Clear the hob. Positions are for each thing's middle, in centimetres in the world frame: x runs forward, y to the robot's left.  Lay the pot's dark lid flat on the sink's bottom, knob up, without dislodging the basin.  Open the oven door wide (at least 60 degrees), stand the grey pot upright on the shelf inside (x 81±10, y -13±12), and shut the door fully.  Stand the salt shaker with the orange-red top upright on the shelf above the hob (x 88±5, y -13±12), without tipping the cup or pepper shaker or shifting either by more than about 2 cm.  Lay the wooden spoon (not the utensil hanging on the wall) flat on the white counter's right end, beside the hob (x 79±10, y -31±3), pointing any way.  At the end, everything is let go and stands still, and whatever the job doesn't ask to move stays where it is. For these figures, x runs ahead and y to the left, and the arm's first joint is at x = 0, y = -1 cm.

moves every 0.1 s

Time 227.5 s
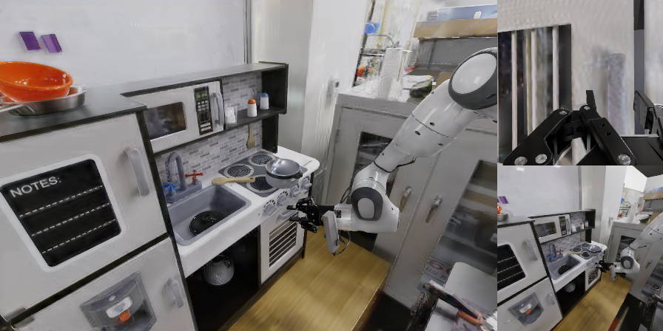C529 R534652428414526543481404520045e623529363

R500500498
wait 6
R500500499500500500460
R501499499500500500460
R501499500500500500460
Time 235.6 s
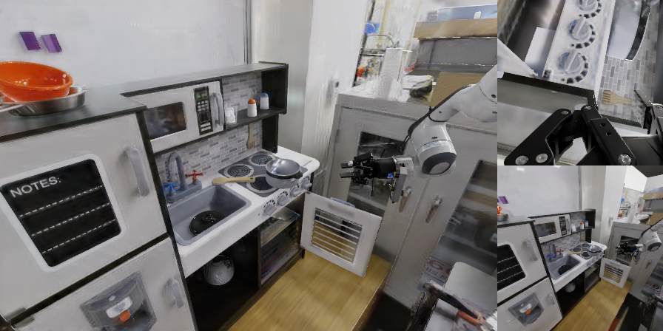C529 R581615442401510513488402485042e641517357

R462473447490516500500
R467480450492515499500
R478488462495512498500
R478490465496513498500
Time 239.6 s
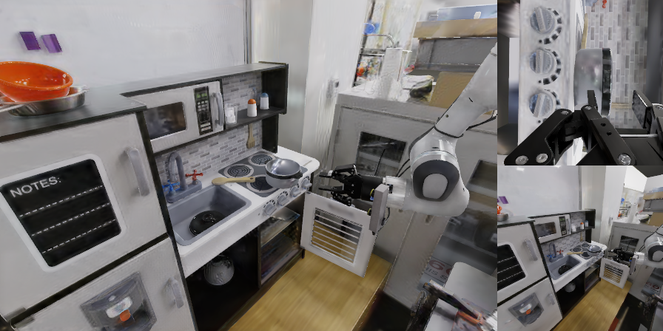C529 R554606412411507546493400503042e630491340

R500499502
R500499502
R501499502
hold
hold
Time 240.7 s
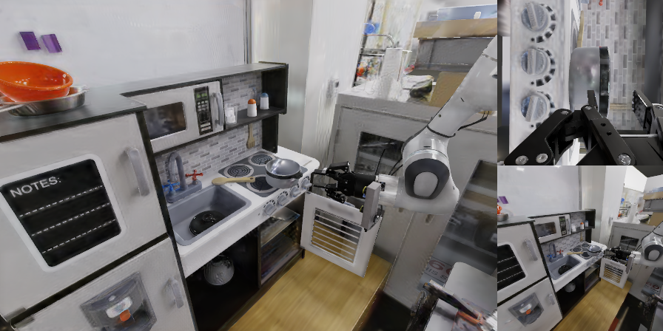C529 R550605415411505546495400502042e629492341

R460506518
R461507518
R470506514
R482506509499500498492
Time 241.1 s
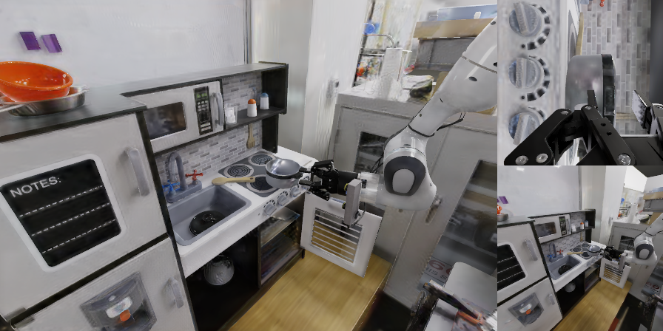C529 R539605420411505545495400502042e625495345

R492505505499501498492
R497504503499501498490
R498503501
R498502501499501498493
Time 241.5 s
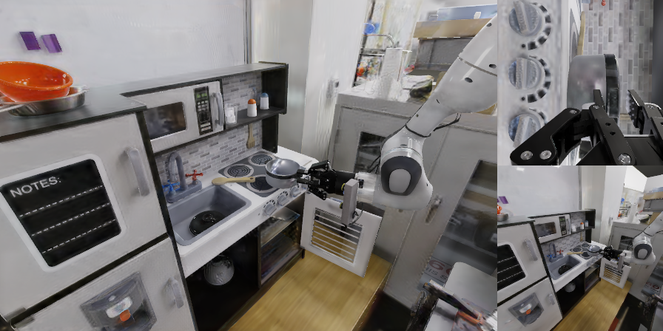C529 R538606420411506546495400503030e625496345

R498502500
R498501500500500499492
R498500499
R499500499500500499493
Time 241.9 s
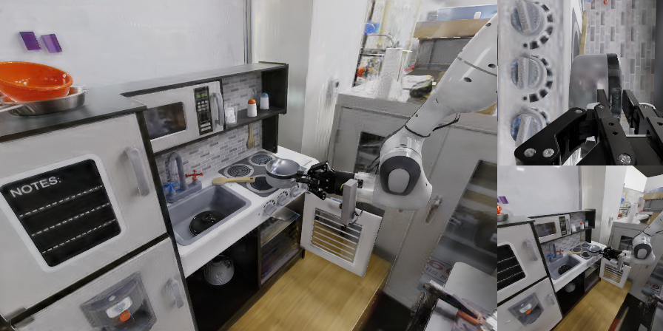C529 R538607421411507546494400503022e625496345

hold
R500500499500500500478
R500499499500500500482
R501492499500500500483
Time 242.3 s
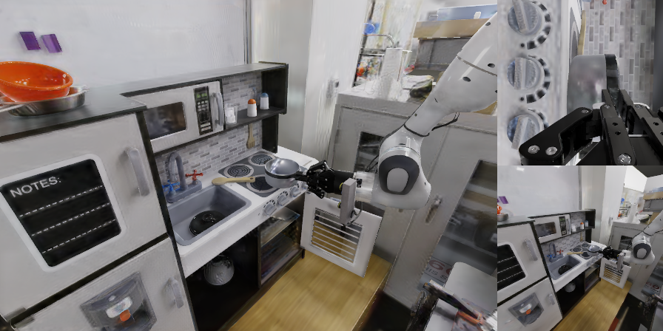C529 R537606421411506546494400502013e624496345

R502486498500500500488
R502477498500500501488
R503470497500500501488
R504474496
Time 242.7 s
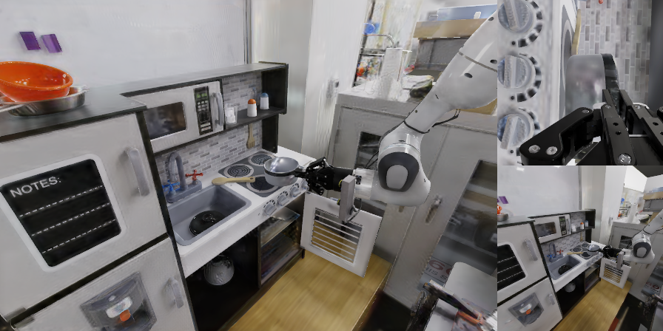C529 R536603422411506546494400501011e624494344

R504479495
R505484494
R505488495
R505490495498500502490
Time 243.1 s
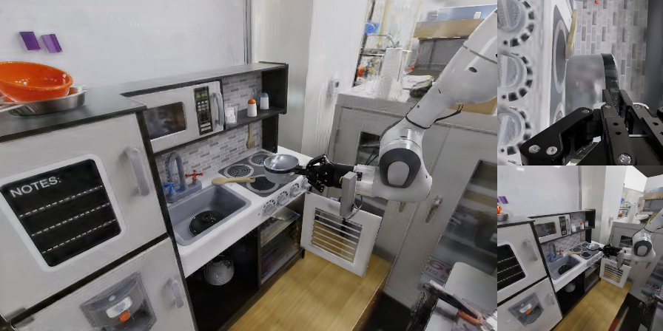C529 R537600421411506546493400500011e624492342

R504490496498500502490
R504490496
R503492497
R502494498
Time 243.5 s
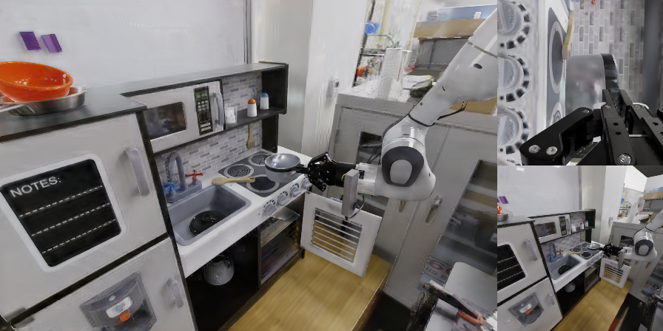C529 R537599421411506546494400502011e624491340

R501497499
hold
hold
hold
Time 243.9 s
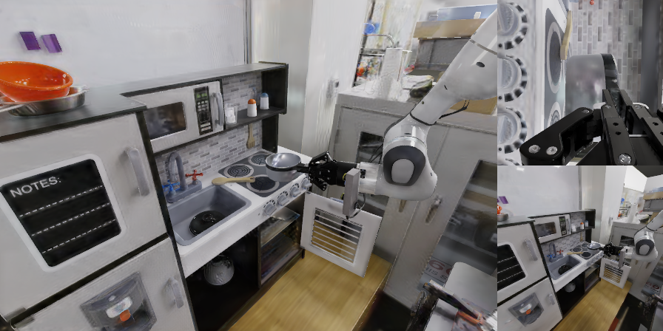C529 R538598420411506546494400502011e624490339

hold
hold
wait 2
R500502500
R508500488499498498490
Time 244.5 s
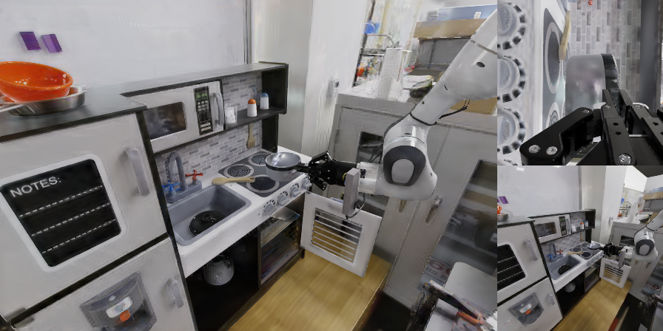C529 R538598420411506546495400502011e624490339

R516498476498497496490
R519496471498496495490
R524491464497496493490
R527487460497495492490
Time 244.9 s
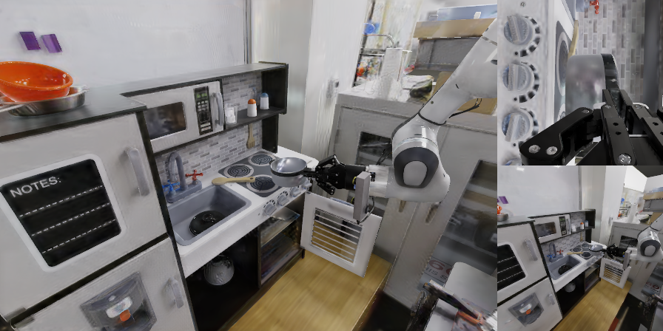C529 R543599413410510543491400504011e625487335

R529485456496495491490
R523487466497496492490
R524491465497496491490
R525496463497496490490
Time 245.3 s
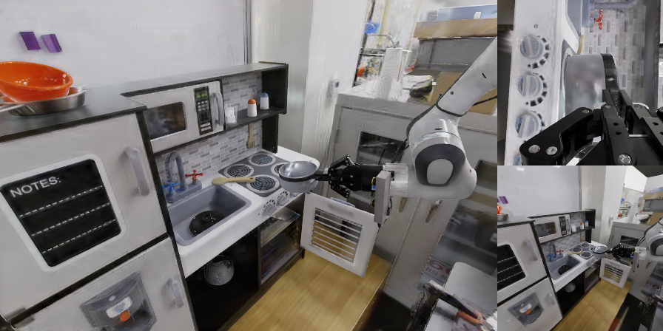C529 R548596404409515540486401506011e625481327

R529500458496495489490
R524499469497497491490
R520511475497498491490
R516523480498498490490
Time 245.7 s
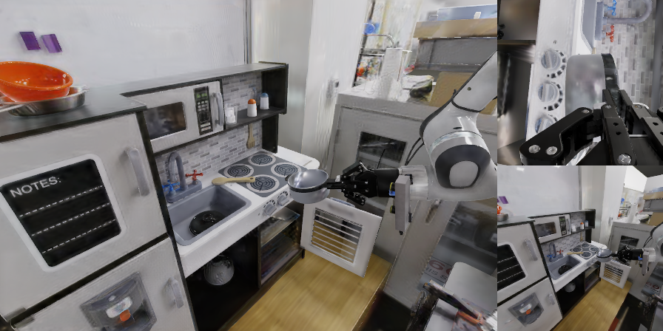C529 R555598394409523535479403509011e624477319

R514534480497498490490
R510542486498498491490
R505549492500498492490
R501555497500498493490
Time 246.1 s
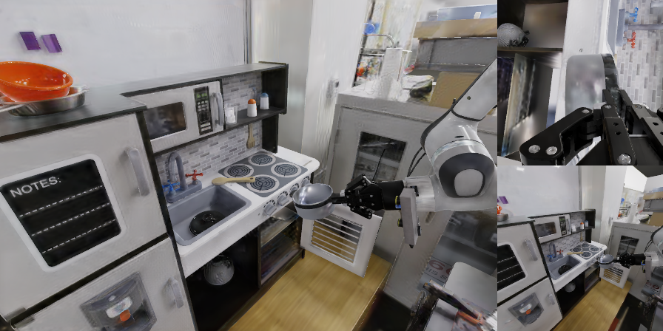C529 R557608388411530533472405512011e625478322

R500545502501499495490
R498547506501499495490
R497550508501499494490
R496556508500500494490
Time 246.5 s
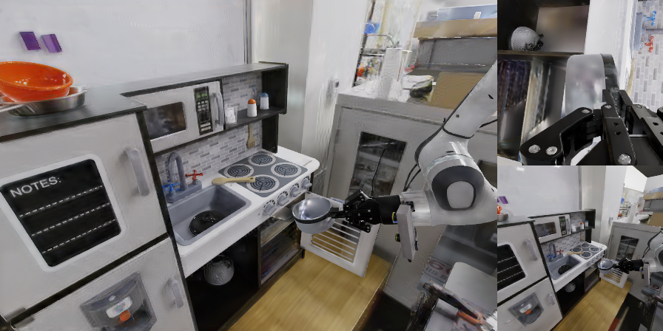C529 R557619386411533532470406513011e628485332

R496546508501500494490
R496549508501500494490
R497552508501500493490
R497557507500500493490
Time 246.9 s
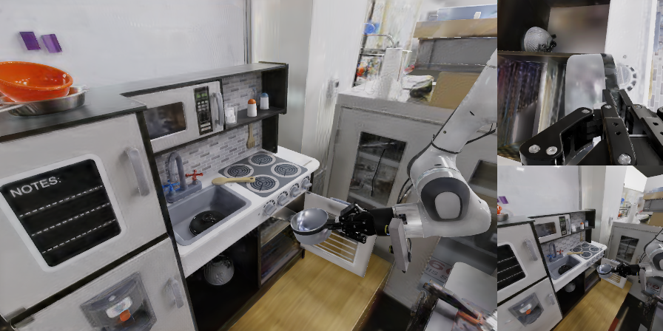C529 R556629386412535532468406514011e629492341

R498548507501500494490
R494549510501500495490
R490552514501501495490
R487556516502501495490
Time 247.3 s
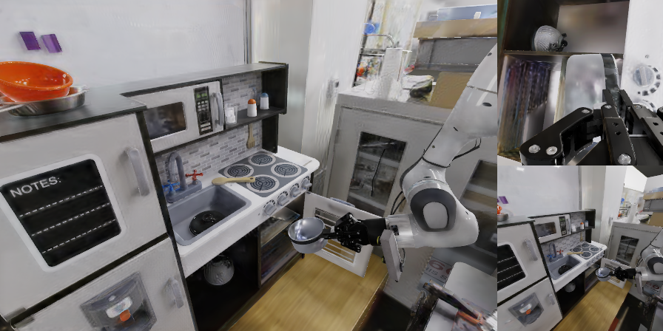C529 R554641388412536533467407515011e630502350

R479552522502501497490
R473548528503502499490
R469542533504503500490
R476532526504502499490
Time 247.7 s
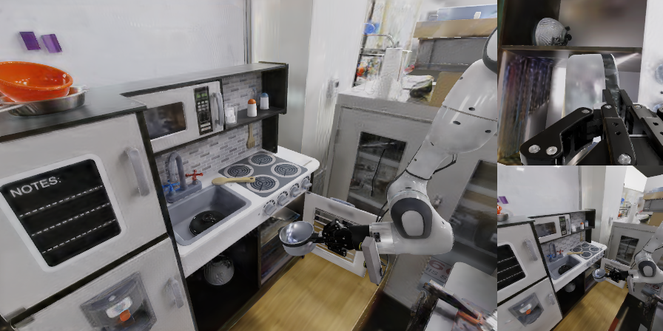C529 R547651394413534535470406515011e627513357

R474525527504502501490
R471520530504503503490
R466517535505504504490
R473516527504503503490
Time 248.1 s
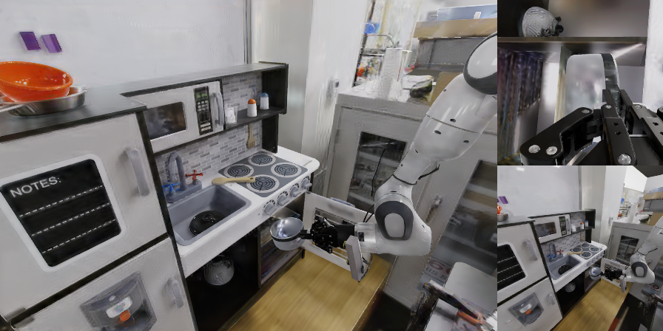C529 R540653402412528538475404513011e625521361

R471518527504503503490
R469520529505503504490
R466520533505504505490
R472520526504503503490
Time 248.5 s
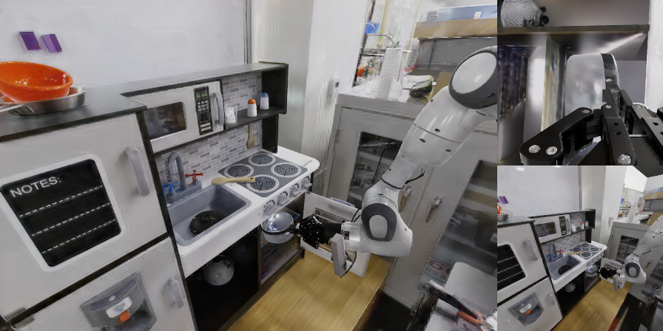C529 R532655410412521542482402510011e622529363

R471523526505503504490
R470524528506504506490
R466526533506505507490
R473525526505504505490
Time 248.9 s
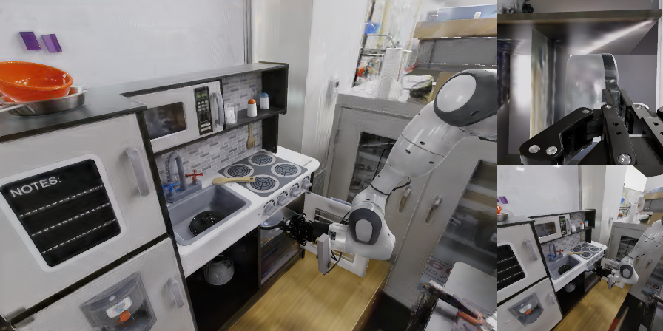C529 R524657418412512545490401507011e619539365

R473527524505504505490
R475527523505504505490
R476526523505504504490
R478525521504503504490
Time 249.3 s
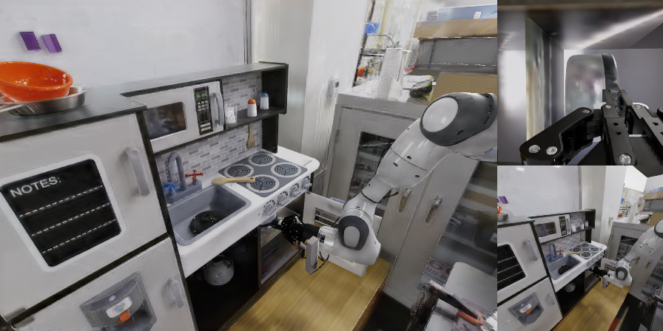C529 R519661424412505548496400503011e617549366

R481523517504503503490
R485523512503502502490
R489523508
R491523505
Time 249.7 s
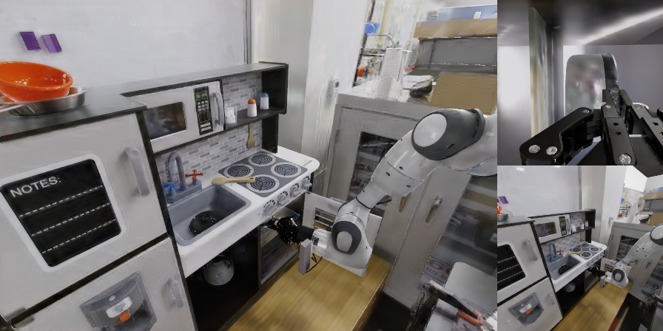C529 R515665428413500550500400500011e614557366

R493522503
R493521502e481516496
R493520501e479515495
R493520500
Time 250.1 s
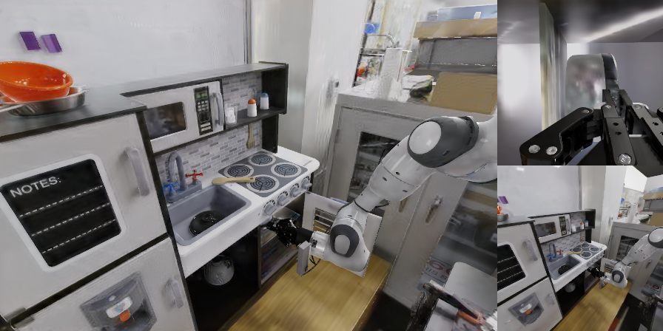C529 R515668429414499551501400500011e612560365

R493517499
R495514499
R496513500
R498512500
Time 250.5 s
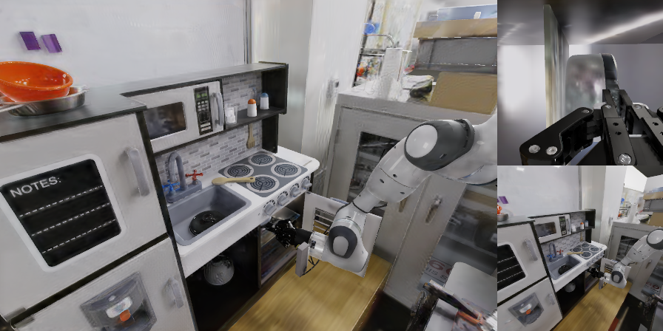C529 R514669429414499550501400500011e611562365

R498512499
R497512498
R496510498
R496507498
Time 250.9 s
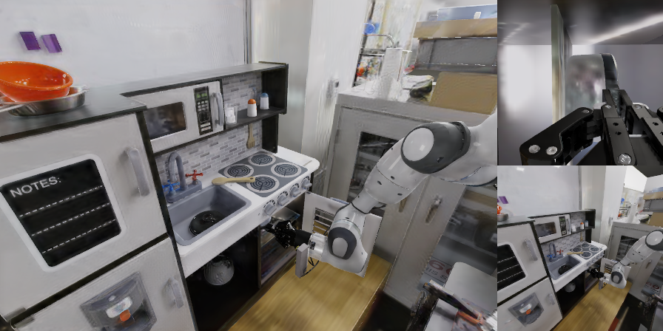C529 R513670429414500550500400499011e609562364

R498506499
R501505499
R503505499
R503504499
R503504499
R503504499
R503504499
R503504499
R503504499
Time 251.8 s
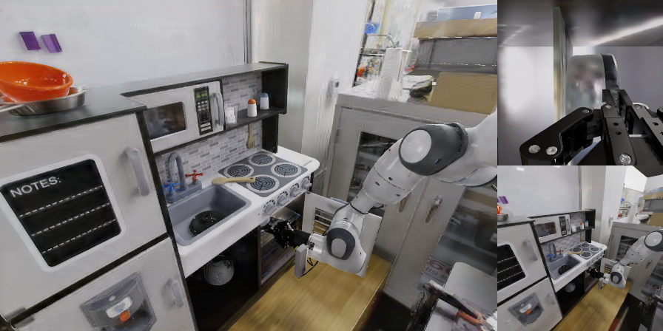C529 R512671429413500550500400499011e608563364

R502504499499501500523
R502503499499501500523
R502503500499501500523
R500498501501500501513
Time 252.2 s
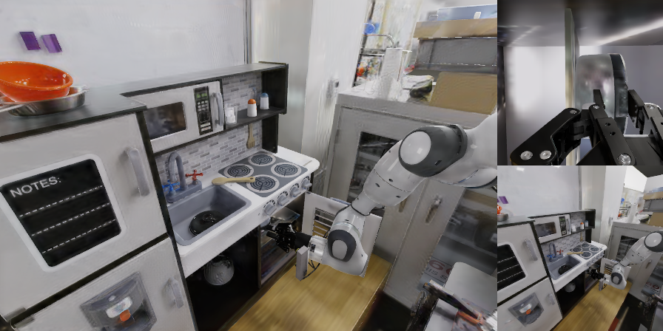C529 R514673428414502550499400501030e608563364

R498493503
R496491504
R496491503
R496492501
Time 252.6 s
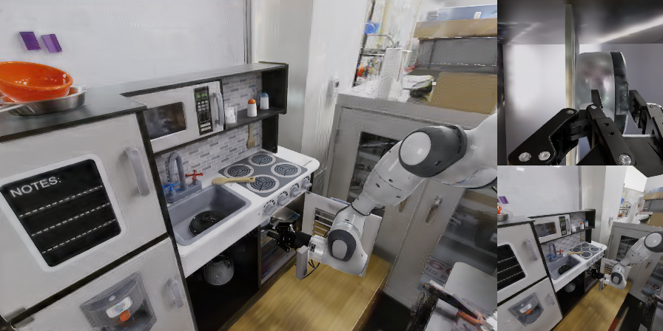C529 R514673429414501551499400501034e608564364

R496493500
R497494499
R499496498
R500497498
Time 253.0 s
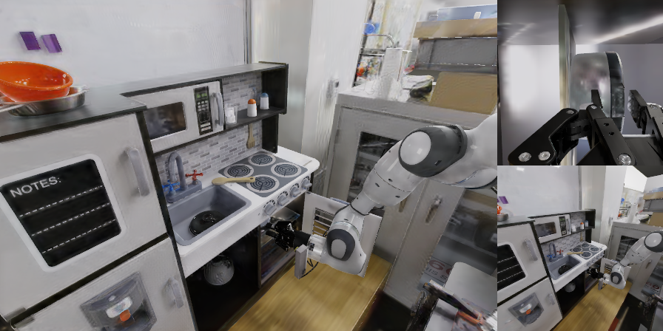C529 R513672429414500551500400500034e608564364

R513498490
R526498482500500499500
R529498481
R538487474500500492500
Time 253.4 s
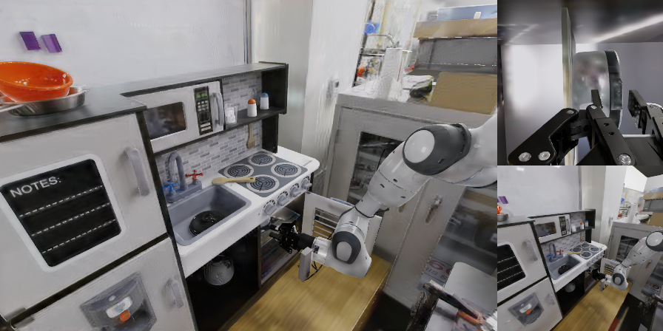C529 R518673426414500551501400501034e612561365

R543475469499499486500
R542459466498497479500
R541449465497497474500
R541444466497497470500
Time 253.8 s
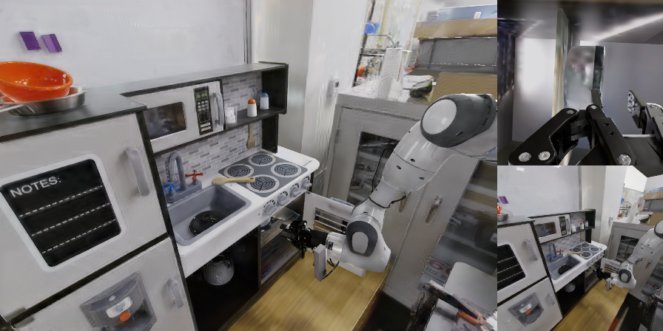C529 R528665420415513550486401501034e617545365

R541441466497496469500
R545442472500493470466
R549444480502490471466
R554449492505488474469
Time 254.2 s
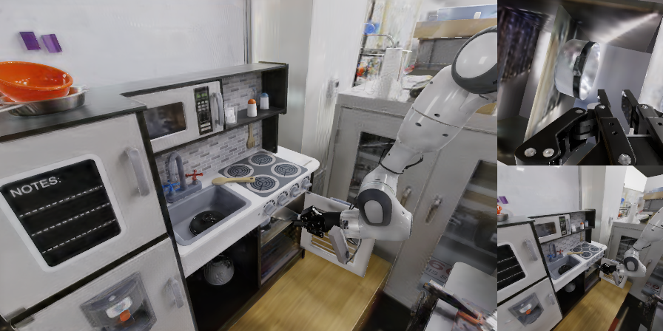C529 R538650416417535544460408498016e618517359

R556453500507484477479
R556457507507483479489
R556460511507483480500
R552467514507485483500
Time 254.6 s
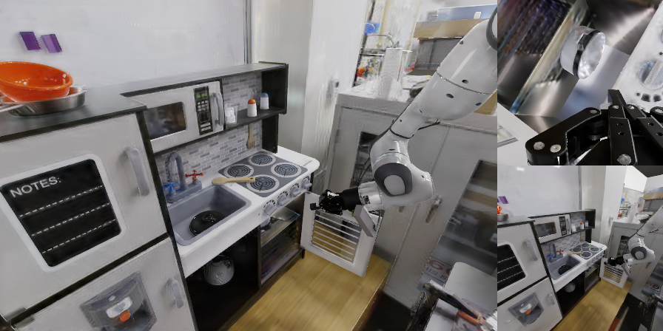C529 R554637420419548533444419480000e620502350

R548474516506486486500
R543481516506488488500
R541489521505489490500
R539494527506490492500
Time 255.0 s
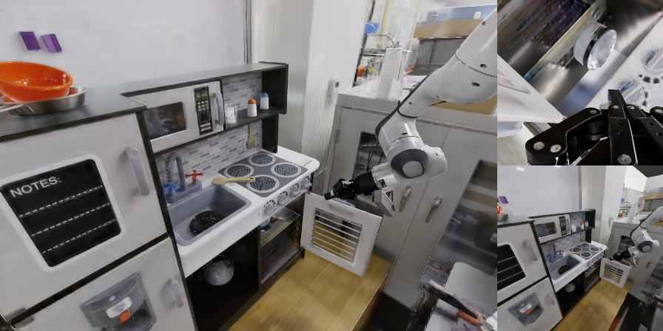C529 R565632425420555526439427468000e622497346

R539497531506490493500
R528498525504493496500
R527502527504493497500
R528506529504492497500
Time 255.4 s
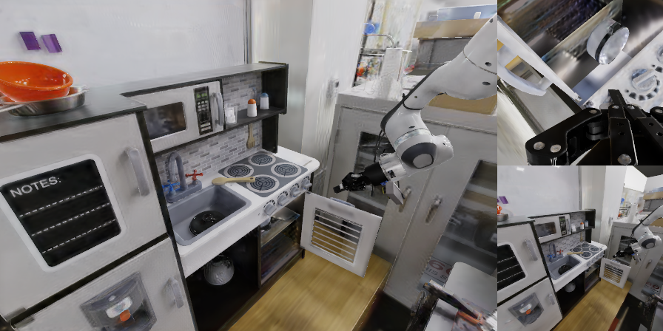C529 R576630432422558522439434457000e624498347

R532507534505490496500
R526507529504493498500
R527508531504493498500
R529509532505492497500
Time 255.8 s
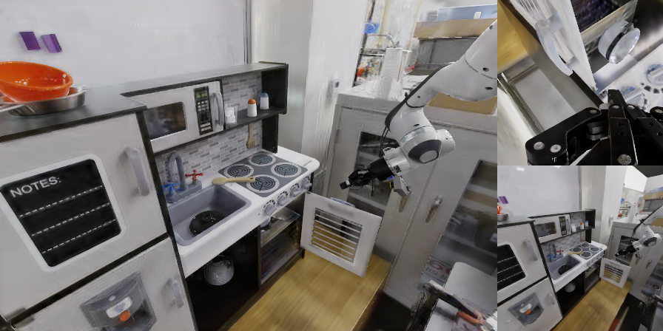C529 R583631439422560519440438449000e627502350

R533510536506490496500
R525508529504493498500
R520520525504494498500
R516533520503495499500
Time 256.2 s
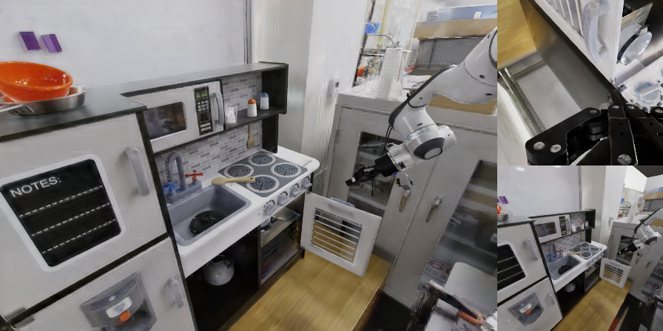C529 R592633446423562515442442442000e629508354

R512537517503495499500
R508545513503496499500
R505548510503497500500
R502544508502497500500
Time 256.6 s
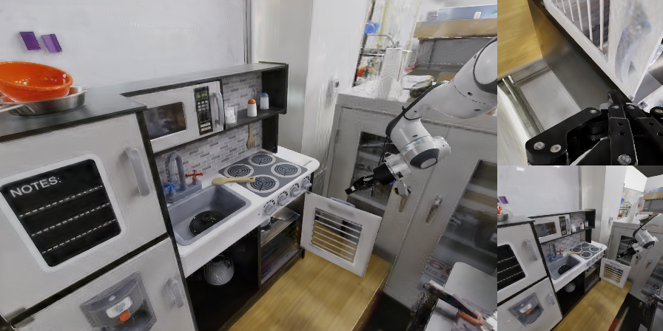C529 R594646447423562513444443440000e630517359

R494531496504498500500
R487517485505499499500
R486505487505500499500
R482499480506502499500
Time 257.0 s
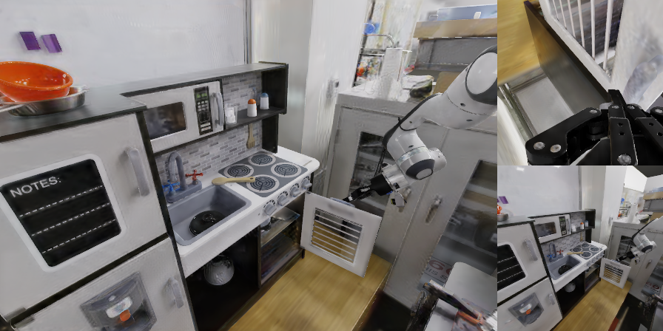C529 R590653443422561513446443438000e630521360

R480495472506502498500
R480494468506502497500
R475493463506502497500
R472492462507502496500
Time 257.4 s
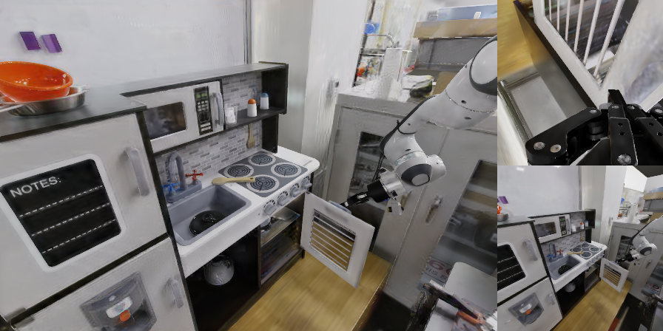C529 R585654437422560516445445437000e629518359

R474492465506501496500
R471492466506501496500
R468492469507502495500
R470493473507502495500
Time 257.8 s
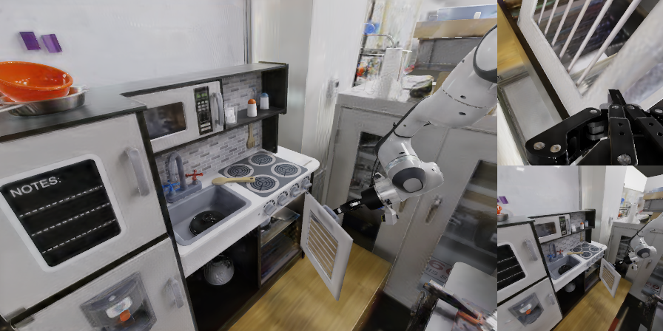C529 R574653427423560520444450435000e625512357

R466493476507501495500
R463494479507501495500
R467494483507501495500
R464495487507501495500
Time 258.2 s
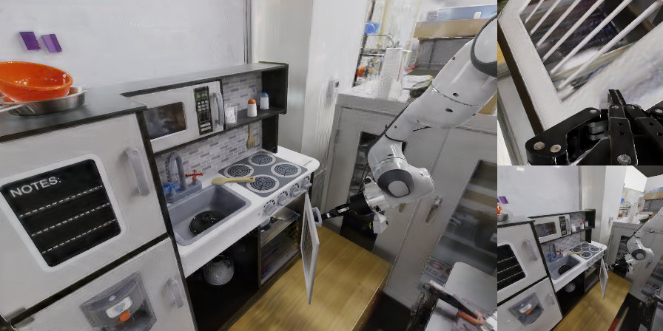C529 R562653421424560524442454432000e620510356

R462495492507502495500
R465495495506502495500
R464496500506501494500
R467497506506501494500
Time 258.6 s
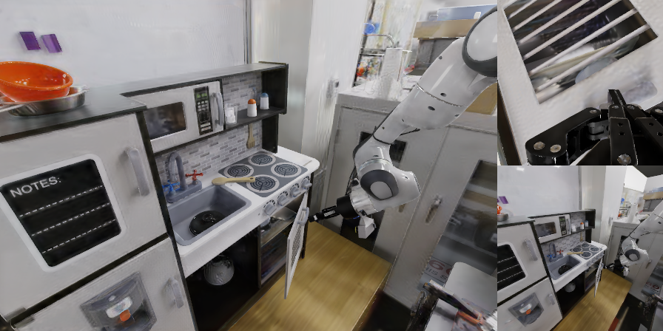C529 R550652419425560528441459431000e615510355

R470497511506502495500
R478498511505502496500
R483501512504502496500
R487503512503502496500
